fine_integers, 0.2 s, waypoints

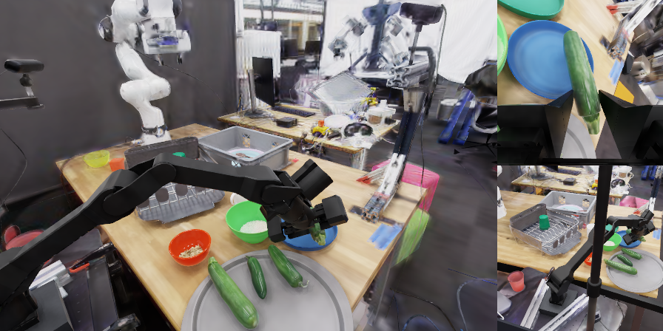R 575 -294 84, 65 -5 -75, 47 -75 46, 36. Camera 124 -537 511, 62 65 -44, 70 -71 -6
57498,-29385,8450,25301,9254,9159,3573

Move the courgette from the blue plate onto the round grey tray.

57512,-29324,8648,25322,9214,9177,2695
